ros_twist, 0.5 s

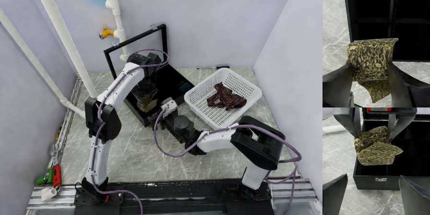R 317 57 152, 80 59 -7, 59 -81 2, 81. L 391 112 158, 26 21 -94, 60 -80 -1, 52. Camera -141 32 851, 57 0 -82, -2 -100 -2

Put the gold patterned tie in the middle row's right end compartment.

right_twist: {linear: {x: 0.052, y: 0.043, z: -0.011}, angular: {x: 0.00, y: 0.00, z: 0.00}}
right_gripper: {position: 0.082}
left_twist: {linear: {x: -0.001, y: 0.002, z: 0.000}, angular: {x: 0.01, y: 0.01, z: 0.01}}
left_gripper: {position: 0.035}
